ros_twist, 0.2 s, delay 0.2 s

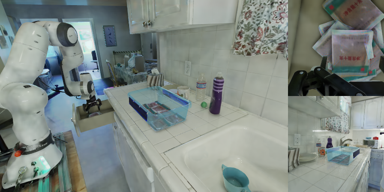R 324 433 -112, 1 12 -99, 99 14 3, 88. Camera 156 -695 438, 47 79 -38, 84 -53 -7

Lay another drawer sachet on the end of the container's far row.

twist: {linear: {x: 0.004, y: 0.000, z: 0.001}, angular: {x: 0.00, y: 0.00, z: 0.00}}
gripper: {position: 0.088}
